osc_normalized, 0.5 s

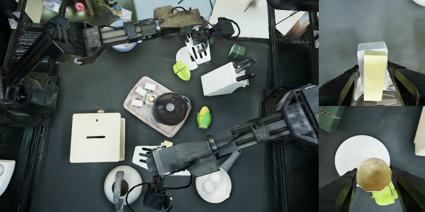R -193 116 77, -9 21 -97, 95 32 -2, 38. L 169 25 117, 0 3 -100, -14 -99 -3, 36. Camera 162 7 754, -22 -1 -97, -6 100 0

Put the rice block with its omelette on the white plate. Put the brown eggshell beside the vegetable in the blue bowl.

[-0.187, -0.756, 0.074, -0.235, 0.010, -0.390, 0.07, -0.798, 0.201, 0.029, 0.067, 0.000, 0.034, 0.13]
